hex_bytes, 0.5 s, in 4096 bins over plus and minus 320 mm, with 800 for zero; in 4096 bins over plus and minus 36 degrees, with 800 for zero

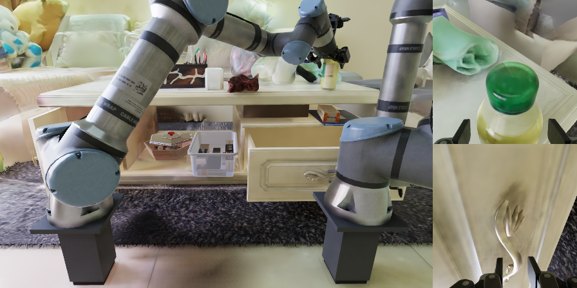R 377 382 762, -57 41 71, -1 86 -50, 30. L 447 51 1052, 53 59 61, 76 0 -65, 81. Camera 493, 0 33 94, 100 1 0

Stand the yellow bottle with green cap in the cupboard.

800800800800800800AA27FC7FF7FD800800800150
